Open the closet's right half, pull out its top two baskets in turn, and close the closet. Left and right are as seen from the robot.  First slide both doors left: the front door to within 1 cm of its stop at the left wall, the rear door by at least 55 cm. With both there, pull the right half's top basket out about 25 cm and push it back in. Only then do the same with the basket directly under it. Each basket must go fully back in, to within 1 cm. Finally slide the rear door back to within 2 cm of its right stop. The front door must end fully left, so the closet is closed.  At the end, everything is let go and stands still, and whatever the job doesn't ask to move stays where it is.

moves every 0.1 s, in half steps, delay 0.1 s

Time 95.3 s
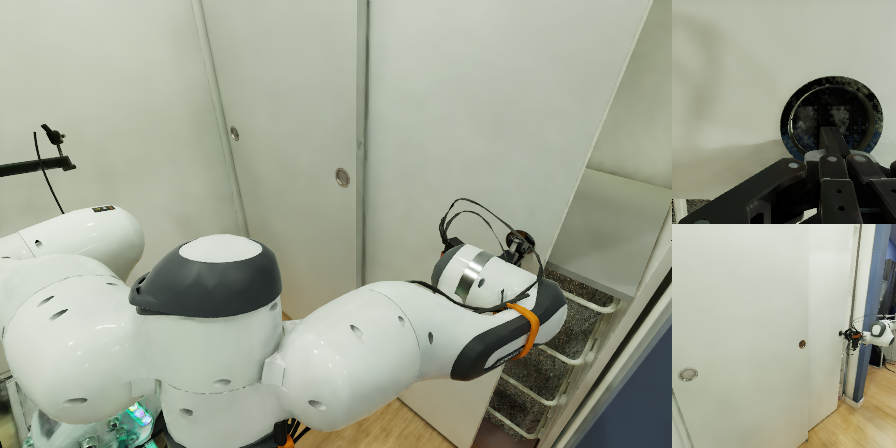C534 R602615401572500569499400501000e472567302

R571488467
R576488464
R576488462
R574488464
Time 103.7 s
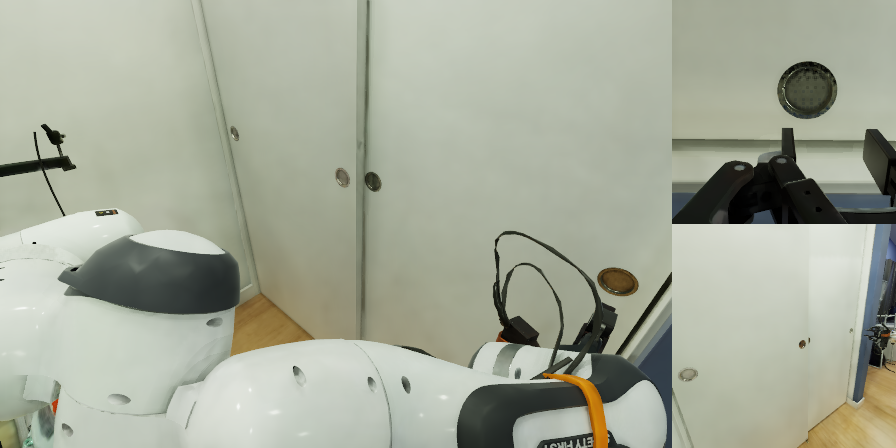C534 R610614351571500570500400500052e463558291

R502504499500500500533
R502504499498500499524
R502504501498500499516
R502504501498500499507
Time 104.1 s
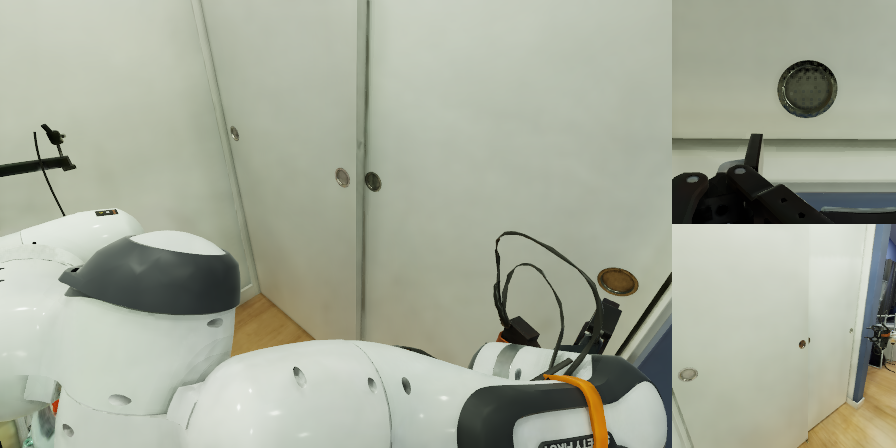C534 R610614351571500570500400499086e463558291

hold
hold
hold
hold
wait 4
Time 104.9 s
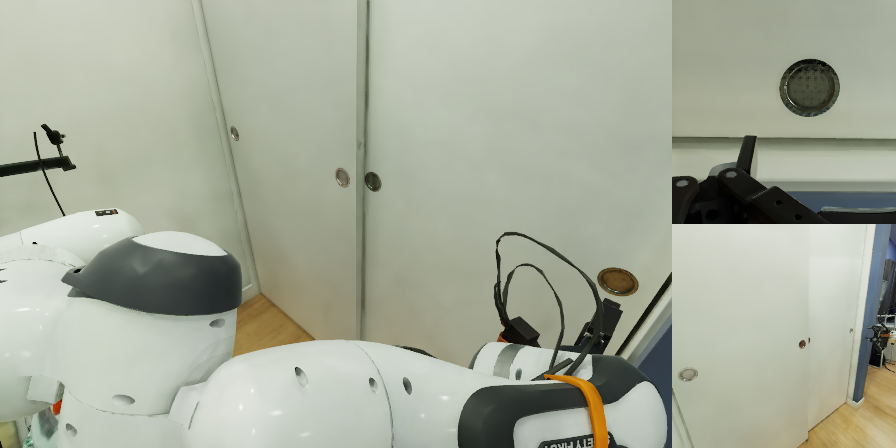C534 R610615351571500570500400500089e463558291

hold
hold
hold
hold
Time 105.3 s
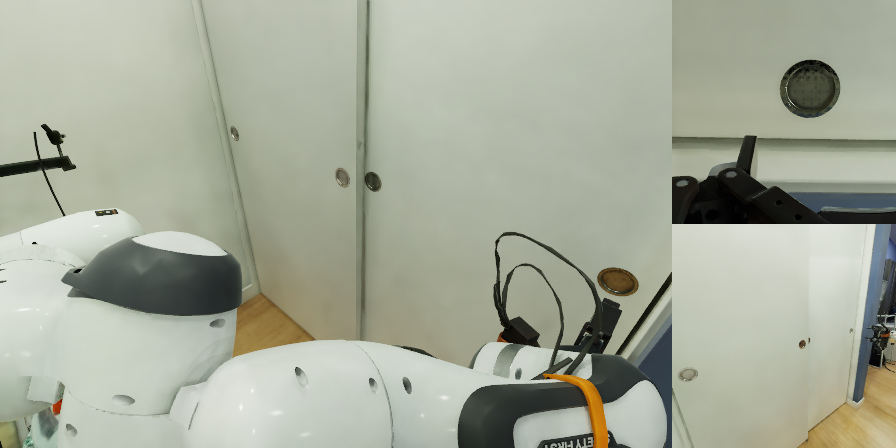C534 R610615351571500570500400500089e463558291

hold
hold
hold
hold
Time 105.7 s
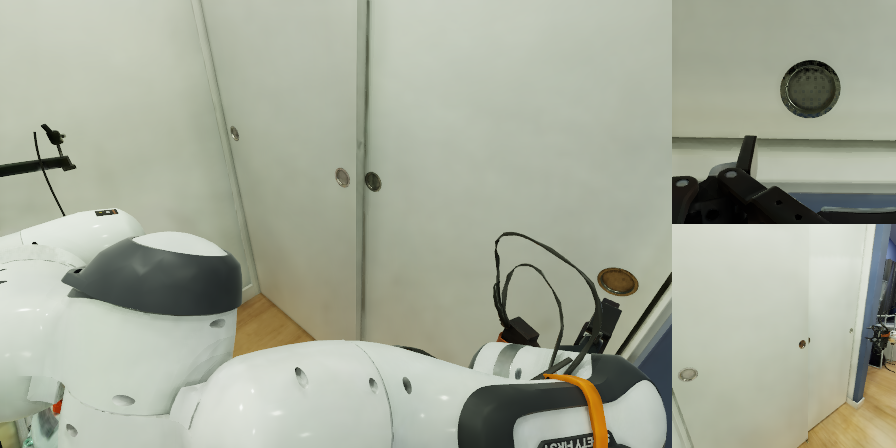C534 R610615351571500570500400500089e463558291

hold
hold
hold
hold
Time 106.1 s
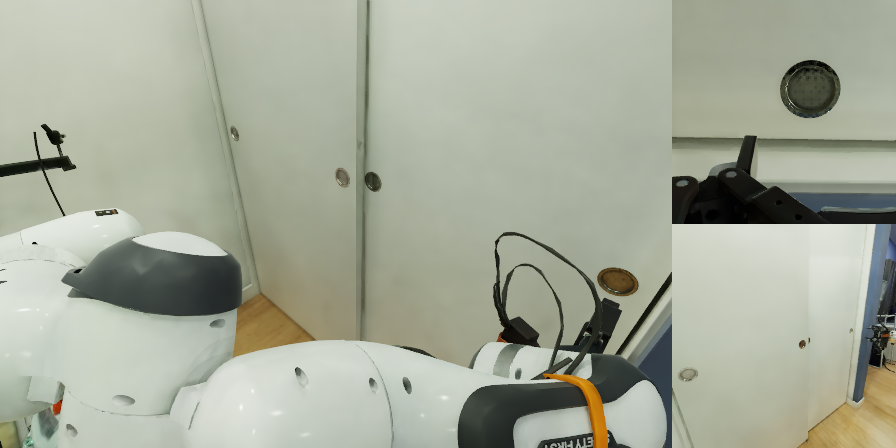C534 R610615351571500570500400500089e463558291

hold
hold
hold
hold
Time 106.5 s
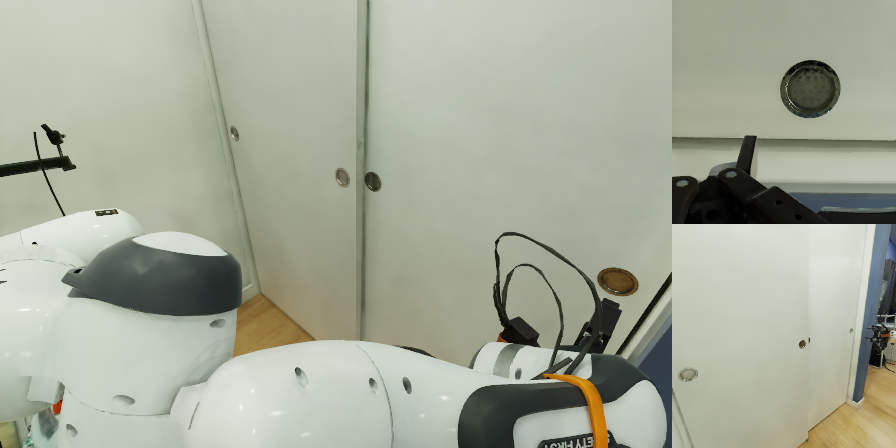C534 R610615351571500570500400500089e463558291

done
